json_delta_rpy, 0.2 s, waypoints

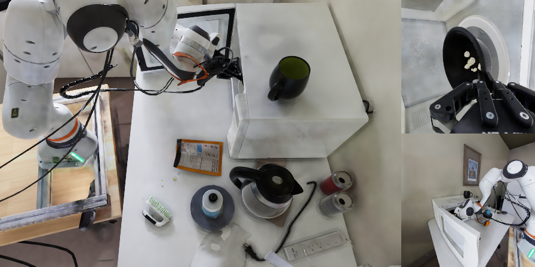R 682 119 126, 77 -30 -57, -53 21 -82, 9. Camera 357 -515 960, 11 45 -89, 97 -24 0

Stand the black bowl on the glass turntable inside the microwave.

{"arm": {"position": {"x": 28.4, "y": 0.6, "z": -18.6}, "rotation": {"roll": 0.4, "pitch": 1.1, "yaw": 2.1}, "grip": 0.00}}
